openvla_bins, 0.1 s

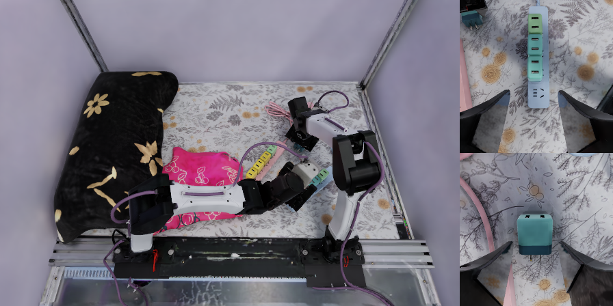R 279 -39 1083, 33 10 94, 78 54 -33, 58. L 216 110 874, 70 -20 69, 61 67 -42, 61. Camera 952, -2 -51 -86

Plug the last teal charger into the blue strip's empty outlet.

128 128 128 128 128 129 169 128 128 128 128 128 128 182
